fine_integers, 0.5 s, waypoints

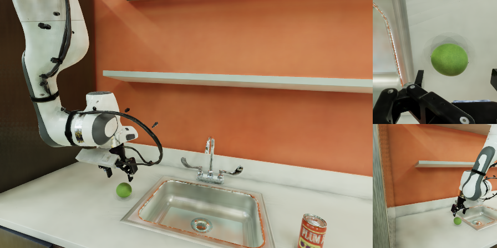R 489 55 87, 31 1 -95, -5 100 0, 83. Camera -72 -363 427, 95 28 -17, 29 -95 6
48874,5481,8733,-721,28283,101,8307

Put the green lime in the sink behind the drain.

50707,5222,2547,-768,28274,89,8321
